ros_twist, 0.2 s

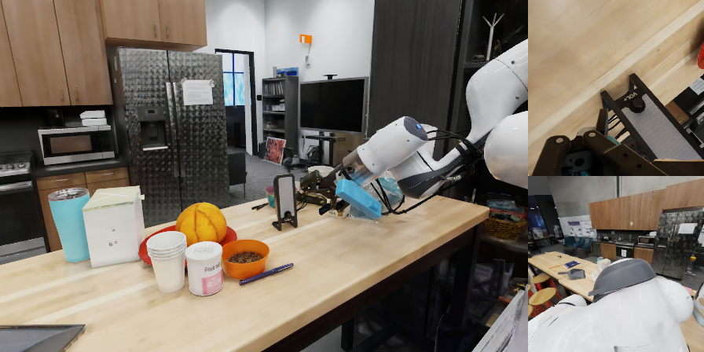R 537 -61 101, 71 24 -66, 29 75 59, 89. Camera -13 530 398, 76 -60 -25, -63 -78 -3

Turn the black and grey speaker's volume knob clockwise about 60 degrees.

twist: {linear: {x: 0.000, y: 0.000, z: 0.000}, angular: {x: 0.00, y: 0.00, z: 0.00}}
gripper: {position: 0.089}
